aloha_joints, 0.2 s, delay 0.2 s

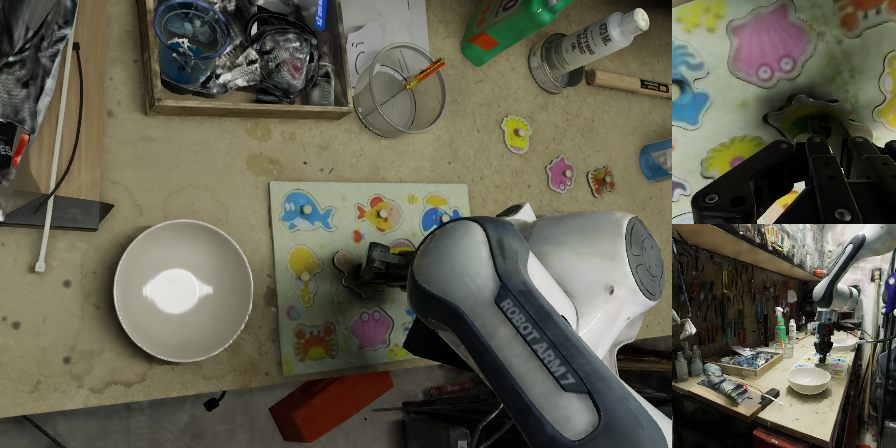R joints -23 13 -4 -129 16 141 -22, 486 -217 30, 4 15 -99, 30 94 16, 11. Camera 444 203 715, 13 -48 -87, -6 -88 48
[-0.395, 0.233, -0.071, -2.250, 0.286, 2.463, -0.389, 0.13]

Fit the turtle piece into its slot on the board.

[-0.400, 0.242, -0.071, -2.245, 0.289, 2.466, -0.398, 0.00]
